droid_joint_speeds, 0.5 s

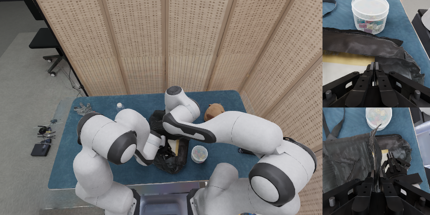R joints 65 -25 -35 -145 -16 118 104, 345 -70 245, -8 -5 -100, -95 31 6, 7. L joints -18 12 -18 -154 -100 144 107, 268 -66 43, -12 -69 -71, -99 7 9, 1. Camera -115 -6 1145, 57 1 -82, 0 -100 -2

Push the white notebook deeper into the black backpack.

[0.00, 0.00, 0.00, 0.00, 0.00, 0.00, 0.00, 1.00, 0.00, 0.02, 0.02, 0.04, -0.03, 0.01, 0.03, 1.00]
